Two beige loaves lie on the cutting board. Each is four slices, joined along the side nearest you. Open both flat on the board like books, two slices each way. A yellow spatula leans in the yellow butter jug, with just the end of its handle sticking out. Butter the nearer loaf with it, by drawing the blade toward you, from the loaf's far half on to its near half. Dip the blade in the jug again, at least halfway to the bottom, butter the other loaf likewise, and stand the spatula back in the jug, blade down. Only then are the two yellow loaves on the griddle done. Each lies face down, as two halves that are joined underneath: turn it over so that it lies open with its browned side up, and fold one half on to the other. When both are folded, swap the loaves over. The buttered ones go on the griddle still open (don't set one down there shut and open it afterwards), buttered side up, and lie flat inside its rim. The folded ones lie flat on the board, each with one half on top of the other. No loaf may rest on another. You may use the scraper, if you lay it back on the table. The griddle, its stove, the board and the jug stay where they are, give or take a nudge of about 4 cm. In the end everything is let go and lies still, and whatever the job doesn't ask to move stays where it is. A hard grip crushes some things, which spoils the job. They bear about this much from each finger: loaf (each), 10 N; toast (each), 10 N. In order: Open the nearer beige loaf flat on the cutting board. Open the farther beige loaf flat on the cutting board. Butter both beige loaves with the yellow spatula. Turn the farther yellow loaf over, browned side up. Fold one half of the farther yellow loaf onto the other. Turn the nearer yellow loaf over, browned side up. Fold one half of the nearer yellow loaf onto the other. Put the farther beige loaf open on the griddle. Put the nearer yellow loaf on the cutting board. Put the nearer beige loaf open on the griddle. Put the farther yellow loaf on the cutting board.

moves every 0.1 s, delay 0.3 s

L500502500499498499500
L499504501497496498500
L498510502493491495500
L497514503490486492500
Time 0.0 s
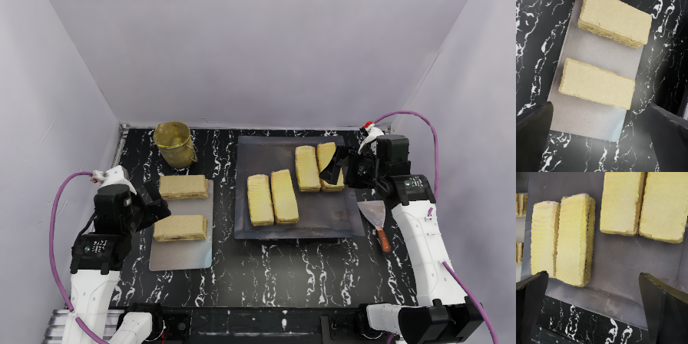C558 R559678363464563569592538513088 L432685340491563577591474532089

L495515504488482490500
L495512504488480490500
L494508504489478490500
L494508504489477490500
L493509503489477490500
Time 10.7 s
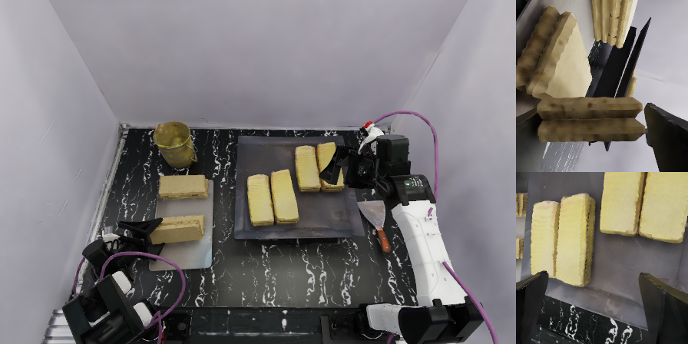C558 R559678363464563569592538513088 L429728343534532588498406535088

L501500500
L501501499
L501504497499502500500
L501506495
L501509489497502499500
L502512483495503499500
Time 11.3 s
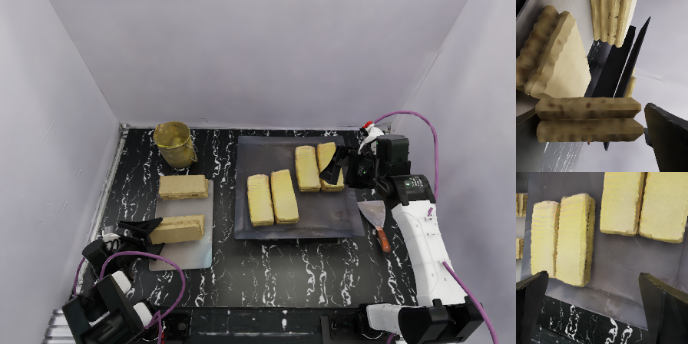C558 R559678363464563569592538513088 L429728343535532588498406535088

L500509476493503498500
L498505472492503498500
L496499473490501499500
L498498474487500499500
L505499477481499498500
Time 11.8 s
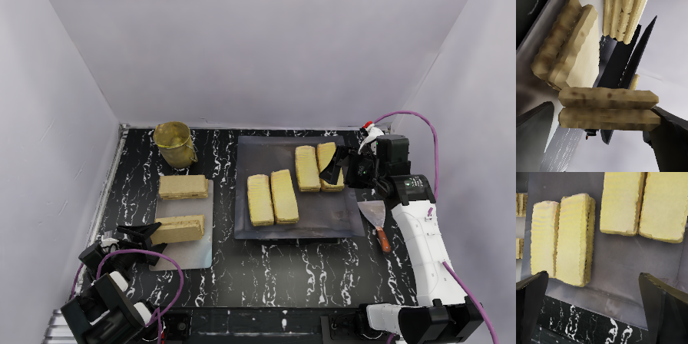C558 R559678363464563569592538513088 L427730339536535586494408540088

L508500479476497498500
L510500483471495501500
L510500486469494503500
L511500490468494503500
L508502493467492503500
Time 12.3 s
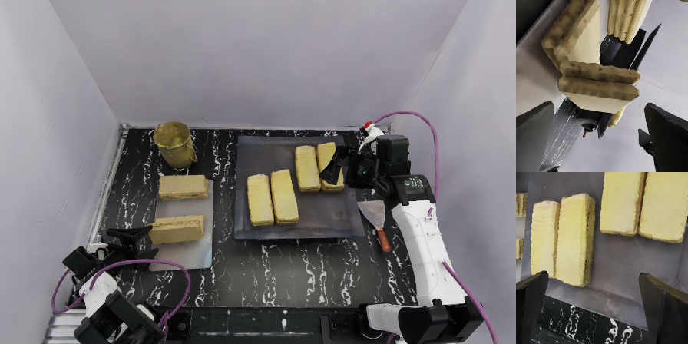C558 R559678363464563569592538513088 L423725334532549581494415553088

L506505496466491503500
L504507499466491504500
L503509501466491504500
L502509502467492505500
L501512502469492506500
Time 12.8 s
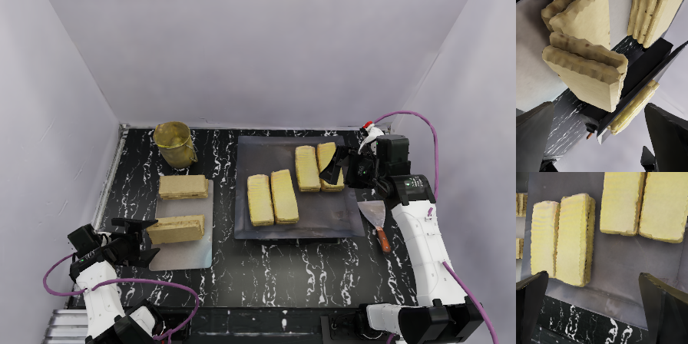C558 R559678363464563569592538513088 L428720335528570566499432573088

L500514502471493507500
L500523498474494507500
L501530494475496507500
L501529483479497506500
L501524475482498505500
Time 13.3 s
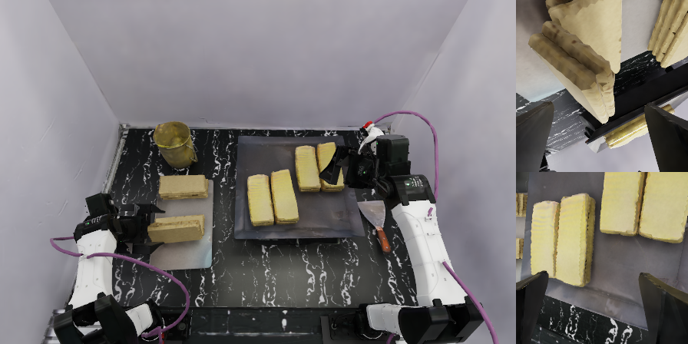C558 R559678363464563569592538513088 L431722341523589538500461592088

L499514466486499504500
L500510457488500504500
L501508450489500503500
L502507444489501503500
L501505443488501503500
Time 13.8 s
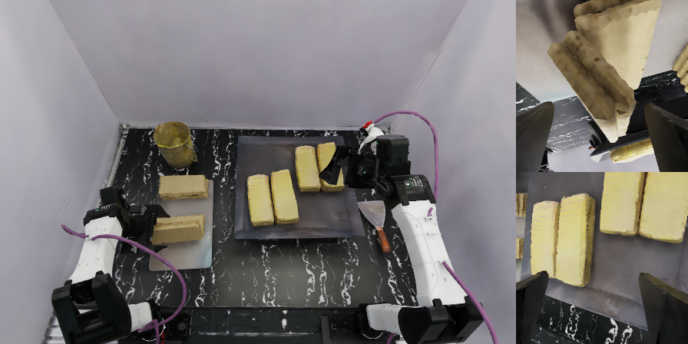C558 R559678363464563569592538513088 L432727338521594525499475597088

L502506443487501503500
L503502445485501503500
L503499448485501502500
L501488463485500503500
L499478477486499504500
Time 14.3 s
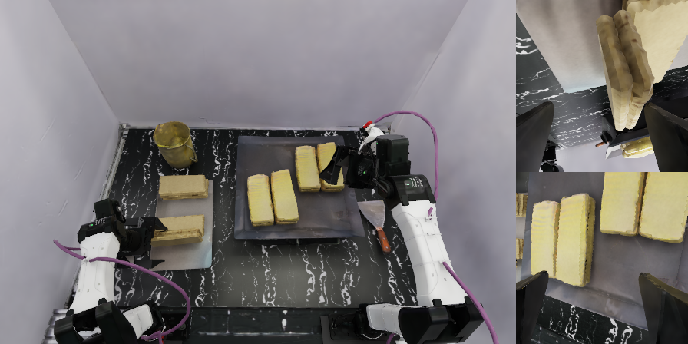C558 R559678363464563569592538513088 L433725325520595522498478597088

L496478501490499505500
L493486518492498505500
L493498526492497505500
L494504516492497504500
L493504522495497505500
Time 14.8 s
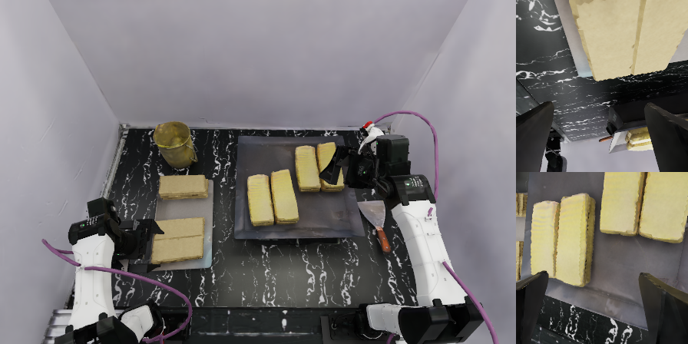C558 R559678363464563569592538513088 L432716325518597517498483598088

L492504527496497506500
L491505536496498506500
L492507528496498506500
L492507529496498506500
L492506530495497506500
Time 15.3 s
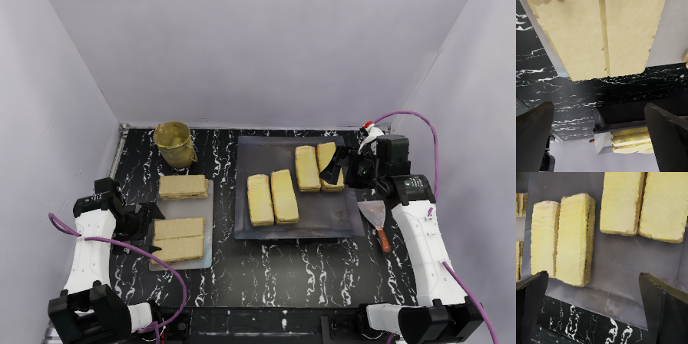C558 R559678363464563569592538513088 L432716337518598513497488599088

L491505538495498506500
L493506526494498505500
L493507524494498505500
L493506525493498505500
L492505533493498506500
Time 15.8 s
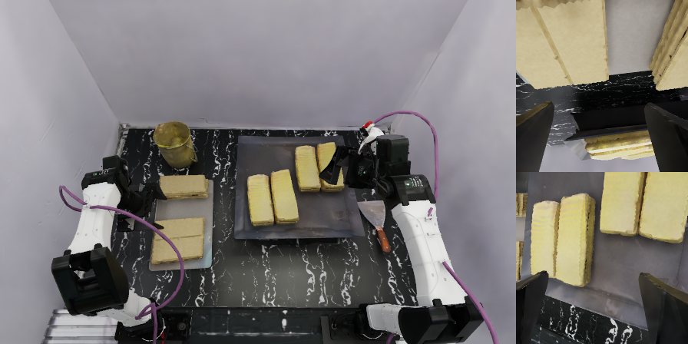C558 R559678363464563569592538513088 L430717353516598513496488599088

L494507522492498505500
L494509519491498505500
L494507519491498505500
L493506526492498506500
L495508518492499505500
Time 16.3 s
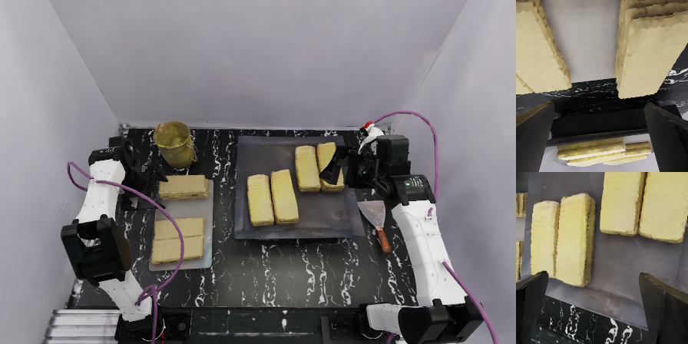C558 R559678363464563569592538513088 L428718368515598512495488599088

L496509510492499505500
L496507505492499505500
L495505507494499505500
L496505506494499505500
L497507502494500505500
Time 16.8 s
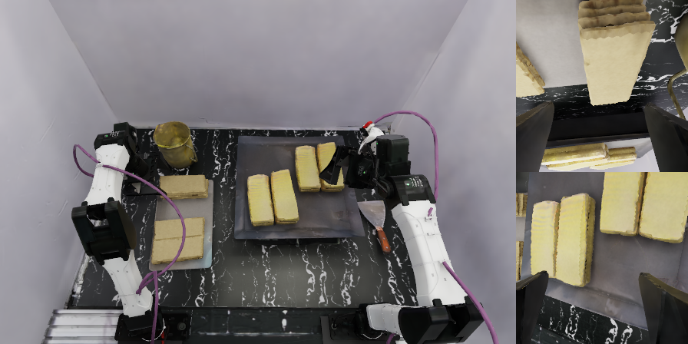C558 R559678363464563569592538513088 L427718380514598512494489599088

L497507499493500505500
L497507498493500505500
L497507498494500505500
L497508497494499505500
L497508496494499505500
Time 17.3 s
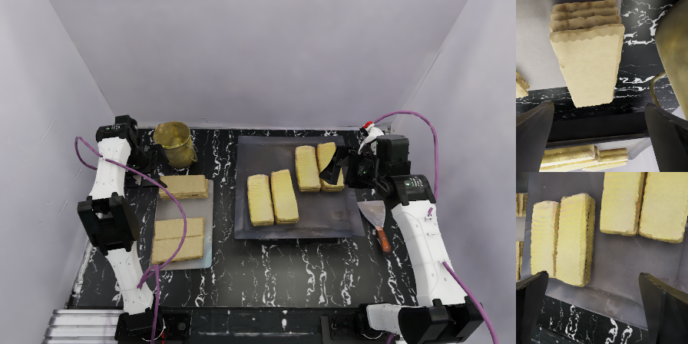C558 R559678363464563569592538513088 L426718386513598514494487599088

L498507495494499505500
L498507494494500505500
L498507491493500504500
L498507490493500504500
L498507489493500504500
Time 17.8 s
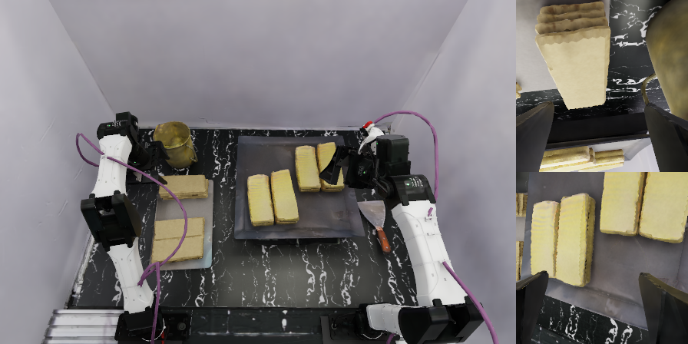C558 R559678363464563569592538513088 L426718389513598514493487599088

L498508489494500504500
L498507490495500504500
L498506493496500503500
L499505494497499502500
L500504495
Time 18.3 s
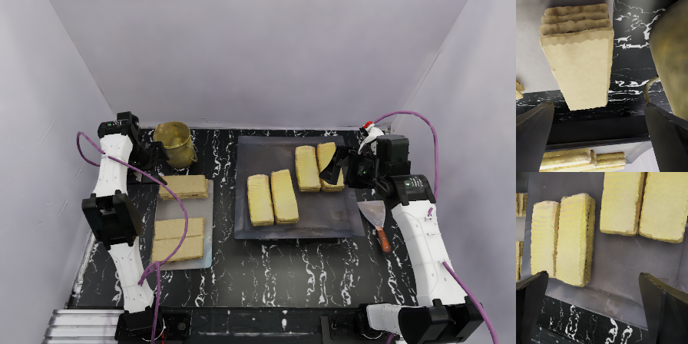C558 R559678363464563569592538513088 L426718389511599512494489599088

L500504497
hold
L501497501
L501497501
L501497501
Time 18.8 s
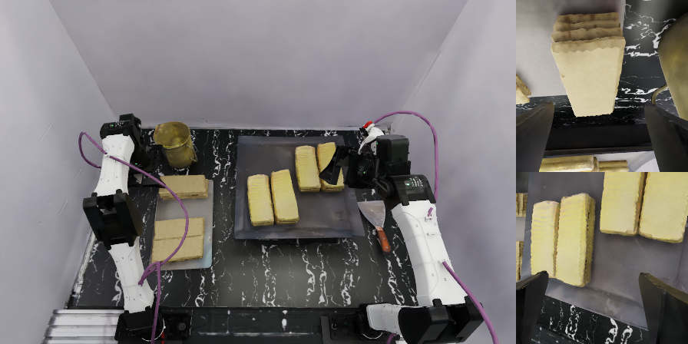C558 R559678363464563569592538513088 L425721387508599508493493600088

L500497502
L500496502
L500496503
L500496503
L500496502
L500496501
L500496501
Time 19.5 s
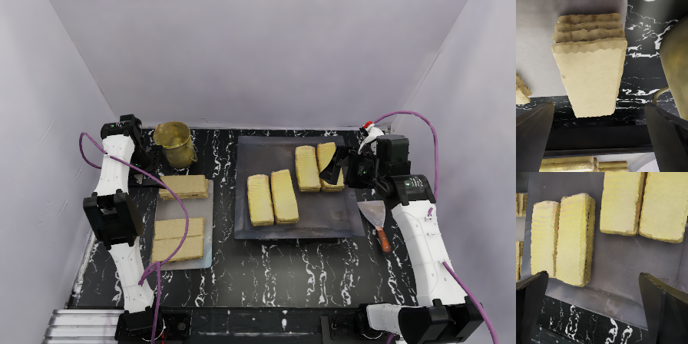C558 R559678363464563569592538513088 L425721387509599507493493600088

L501499500501501497500
L502502499500501495500
L503510497499502488500
L505519495498503482500
L506527493498504478500
L504532494498505478500
L504534497499504483500
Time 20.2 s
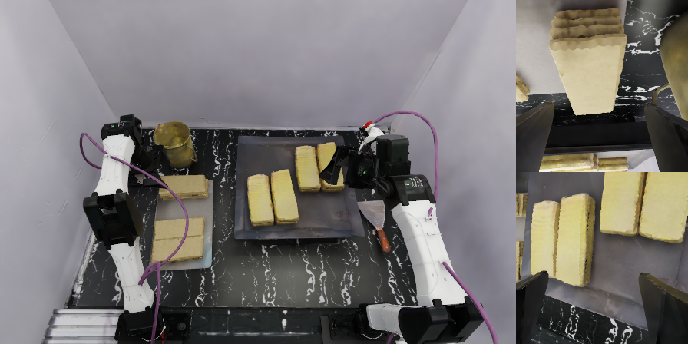C558 R559678363464563569592538513088 L427722387513599508494493600088

L505535500500504488500
L505535501500504492500
L503534501499503495500
L501528502499503496500
L501525500499502497500
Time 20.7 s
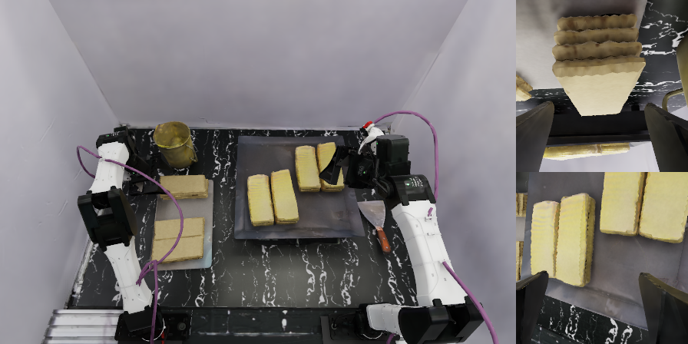C558 R559678363464563569592538513088 L427729385530595507494495600088

L501521499498502496495
L501519497497502496495
L501514497497502496495
L500514497497502497495
L500514497497502497495
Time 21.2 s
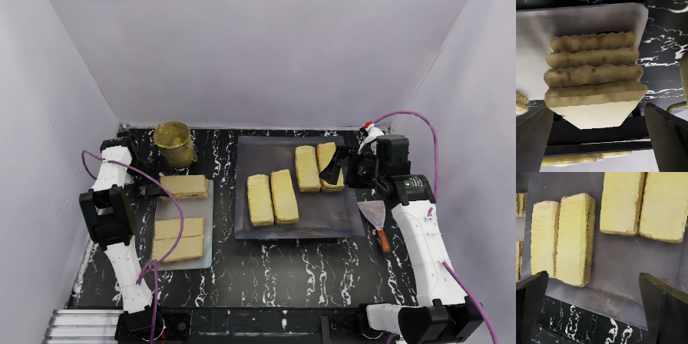C558 R559678363464563569592538513088 L428734386531595508495493600085

L500514497497502497495
L500513497497501497495
L499508498498501498495
L499502499500500499495
L500498500501500500495
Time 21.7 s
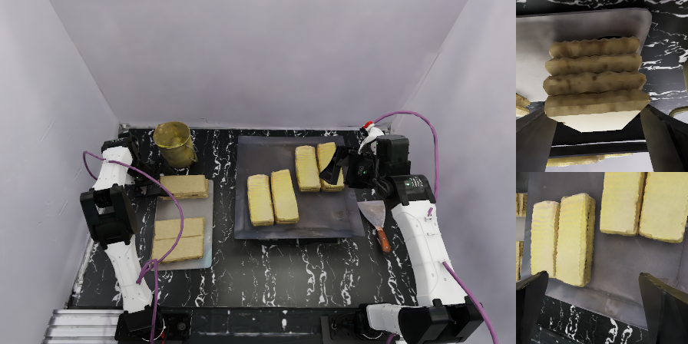C558 R559678363464563568592538513088 L428737385533594505496496600077

L500498500500500500495
L501498500500500500495
L501498500500500500495
L501498500500500500495
L501498500500500500508
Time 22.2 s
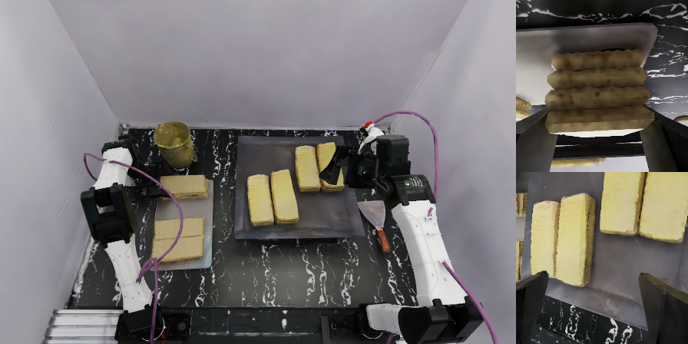C558 R559678363464563568592538513088 L428738385534594505496496600071

L501497500503500500500
L500495500506500500500
L501492500513500501500
L501489500519501501500
L501486501524501502500
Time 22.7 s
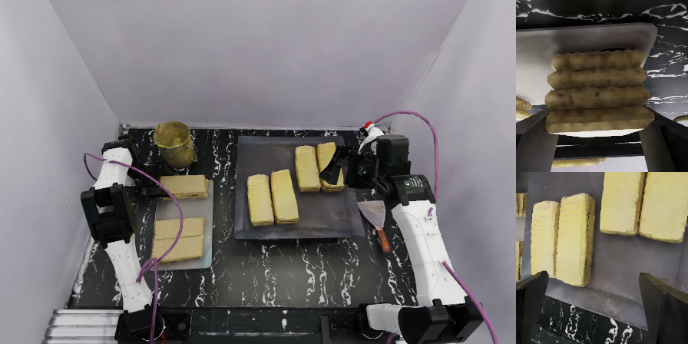C558 R559678363464563568592538513088 L428738385535594506496495600070

L500483504527502502500
L499482507530502502500
L498480509532502502500
L498479511534502502500
L498478512535502502500
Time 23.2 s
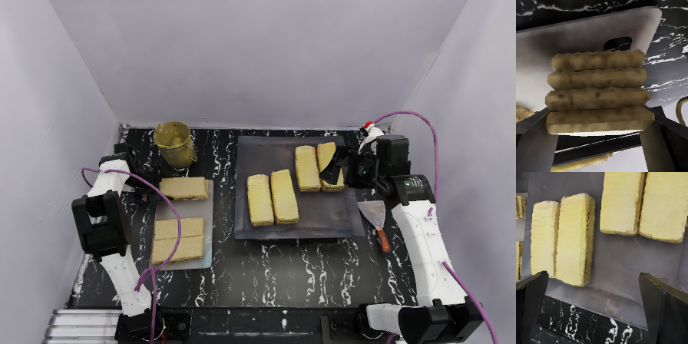C558 R559678363464563568592538513088 L429737382534590525496475597070

L498477513536502502500
L498476515537502502500
L497475516538502502500
L497475516539502503500
L496474516540502503500
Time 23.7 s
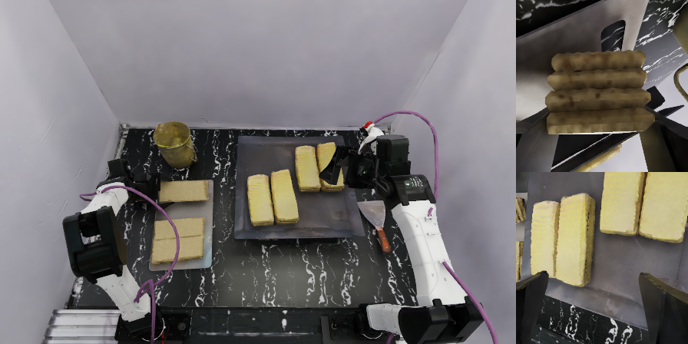C558 R559678363464563568592538513088 L429735379535579550496448585070

L496474516540501504500
L495474515538500504500
L494474514536499504500
L494474513533499503500
L493474512531498503500
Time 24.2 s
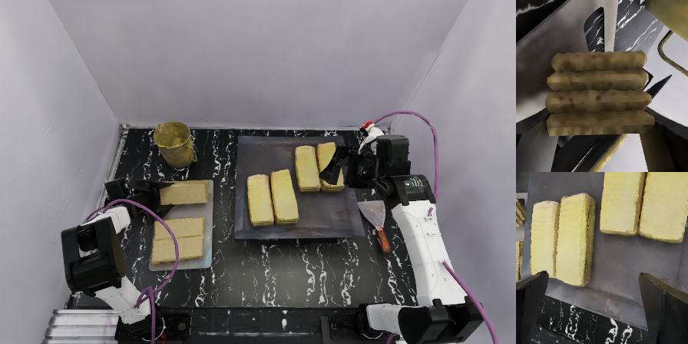C558 R559678363464563568592538513088 L430734378537558572497423563070

L493475512529499502500
L494477510526499502500
L495478509523499502500
L496478508521499501500
L497478507518499501500
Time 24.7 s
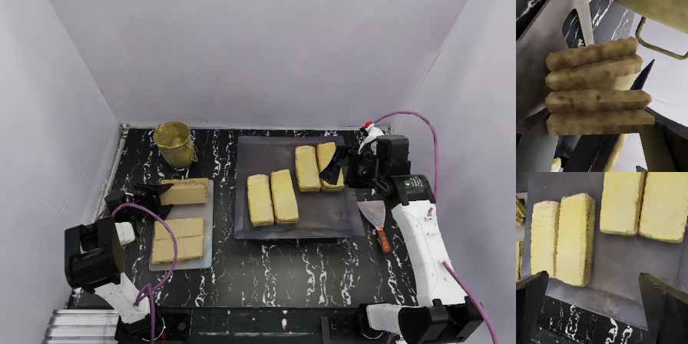C558 R559678363464563568592538513088 L430733378536539585498409542070

L497479506515499501500
L497480505512499500500
L498482504510500500500
L498484504509500500500
L498486503507500500500
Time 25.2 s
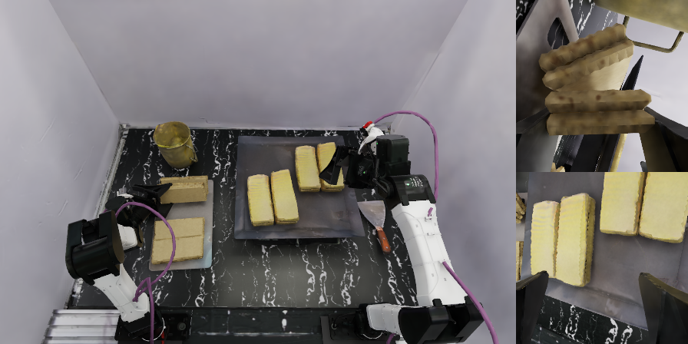C558 R559678363464563568592538513088 L429732378535530589499405532070

L499488502506500500500
L499490502505500500500
L500492501504500500500
L500495501503500500500
L500497501
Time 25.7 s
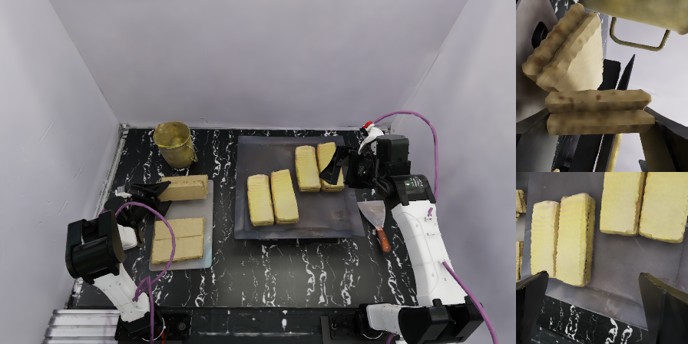C558 R559678363464563568592538513088 L429729379535525590499404527070

hold
hold
L500500501500500501518
L500500501500500501518
L500500501500500501514
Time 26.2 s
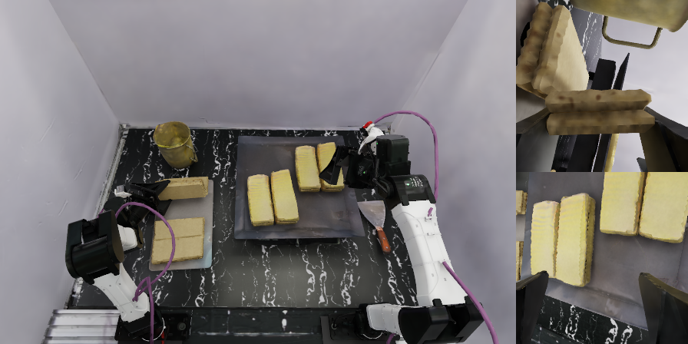C558 R559678363464563568592538513088 L429728379535522591498403525070

hold
L499502501
L499502501
L498503499
L498504498
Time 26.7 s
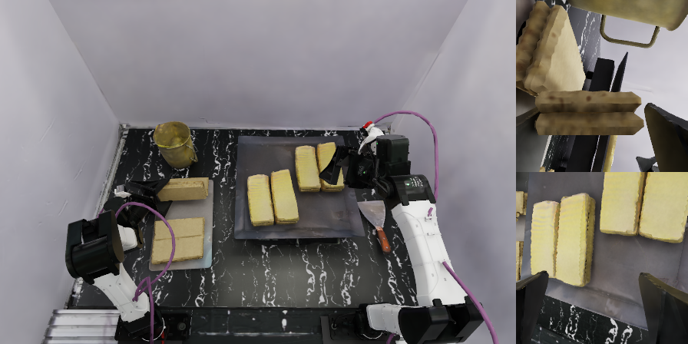C558 R559678363464563568592538513088 L429727379535522591498403524088

L495505492
L492505486
L489504477
L490501471
L495494477494501502500
L500487484489501503500
L505486492481501503500
L506490496474499502500
L504497499469497502500
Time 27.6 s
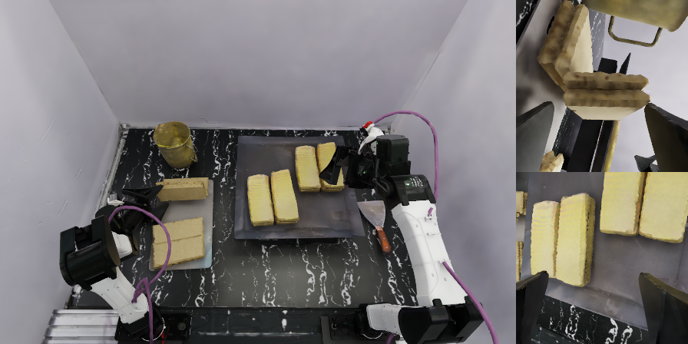C558 R559678363464563568592538513088 L424728373533525591496404527088

L506505496464497501500
L507511494461496501500
L507513493460496502500
L509512494461496503500
L509513495461496504500
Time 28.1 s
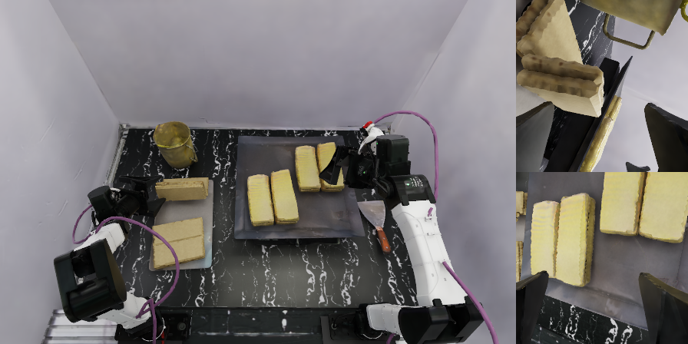C558 R559678363464563568592538513088 L425719376531548582499414551088

L509518495460496504500
L508521493459495504500
L508521490460495504500
L507520489461494504500
L507530485463495504500
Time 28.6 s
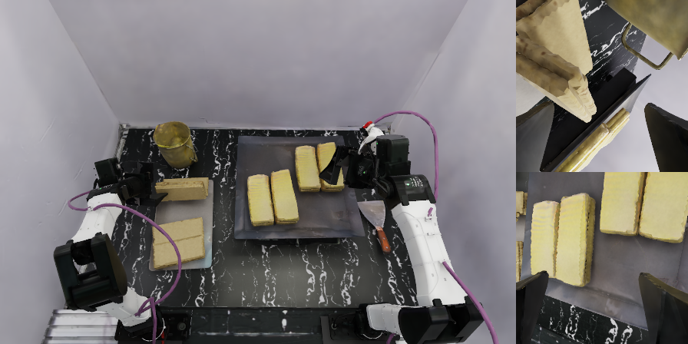C558 R559678363464563568592538513088 L427716381527572564501433574088

L506539481465495504500
L505539469470496504500
L504531462475497504500
L502516455482497504500
L501508450486498503500
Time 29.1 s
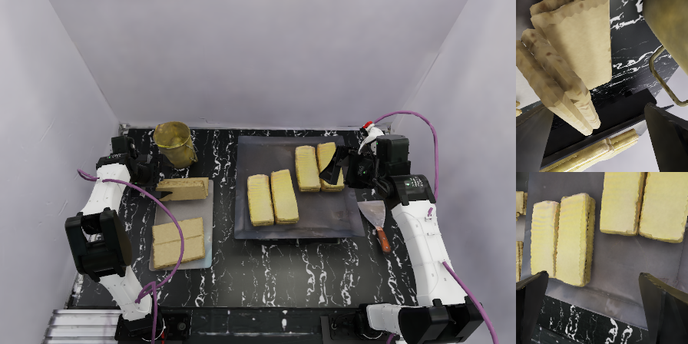C558 R559678363464563568592538513088 L431725383522592534501465594088

L502503444487498502500
L502493446490499503500
L501488449492499503500
L501490449491499503500
L501484456489499503500
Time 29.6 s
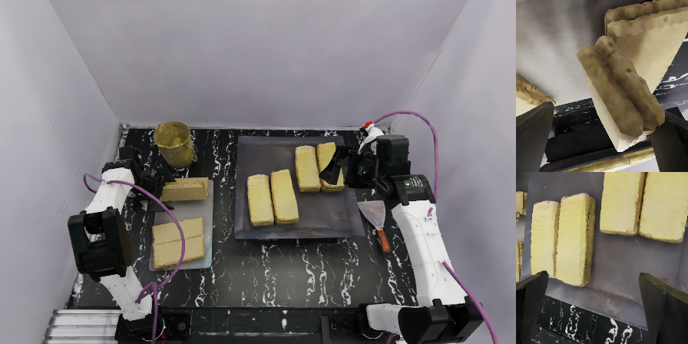C558 R559678363464563568592538513088 L432729370520595522500477597088

L499477463487499503500
L496468476489500505500
L492459489492500507500
L485460502499502511500
L479469508503503515500
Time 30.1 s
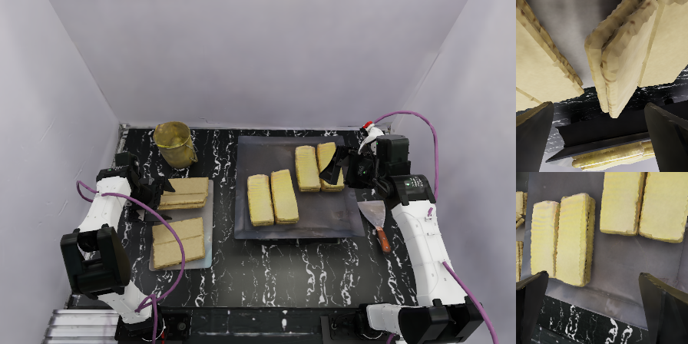C558 R559678363464563568592538513088 L433723361519597517500482598088

L480486503501503514500
L477490507502504515500
L474488513505504517500
L476487515506504516500
L476485521508505517500
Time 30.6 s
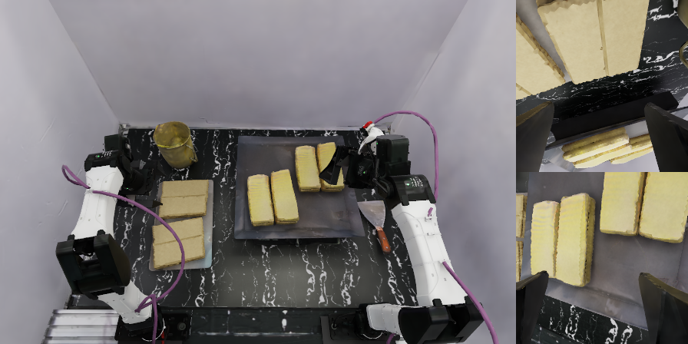C558 R559678363464563568592538513088 L428710367509596527503472596088

L474485525510505518500
L477487523509504517500
L478487529510504518500
L479487534511504520500
L482488532510504518500
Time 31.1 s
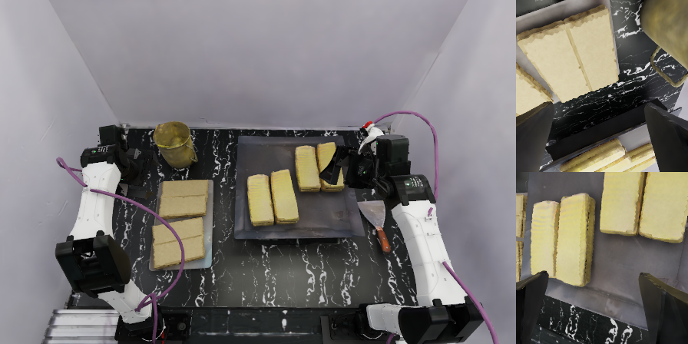C558 R559678363464563568592538513088 L421703377495591541513460591088

L486490535511504518500
L491491535511504518500
L493491537512504517500
L493492528509502514500
L493493524508501513500
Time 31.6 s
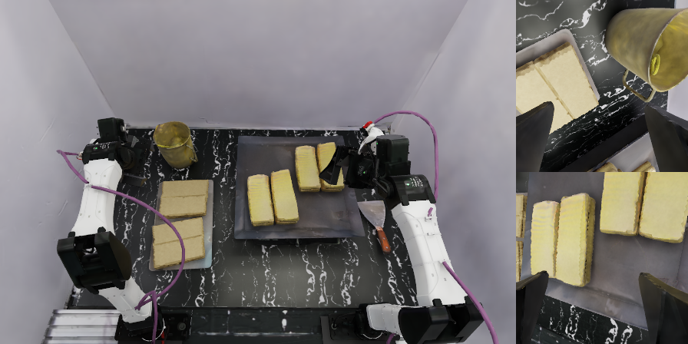C558 R559678363464563568592538513088 L416700386484583553523451584088

L494495520506500512500
L495497519505501511500
L497500517504501510500
L496501515503500510500
L496501513503500509500
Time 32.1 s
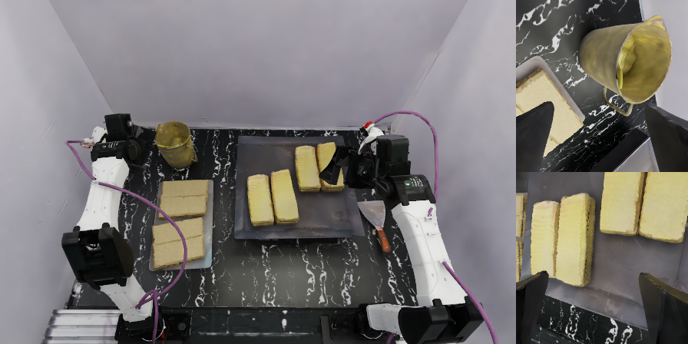C558 R559678363464563568592538513088 L416697396477574564532444576088

L496501511502500509500
L496503511502500508500
L496505509501500508500
L497506506500499507500
L497507503498499506500
